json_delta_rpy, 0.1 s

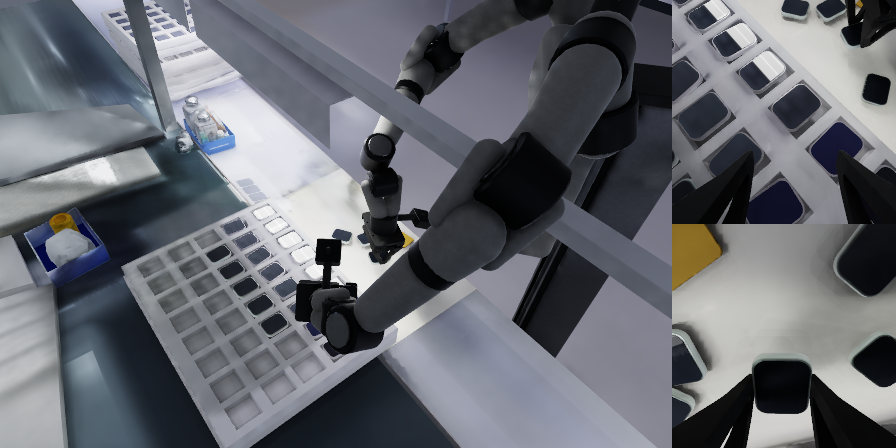R 280 99 31, 0 -1 -100, -53 85 -1, 36. L 335 302 120, 16 -70 -70, -98 -22 0, 55. Camera 170 806 846, 20 -67 -71, -96 -29 0

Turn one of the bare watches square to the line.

{"right": {"position": {"x": 0.3, "y": 0.6, "z": -2.0}, "rotation": {"roll": 0.2, "pitch": 0.0, "yaw": 4.0}, "grip": 0.33}, "left": {"grip": 0.60}}
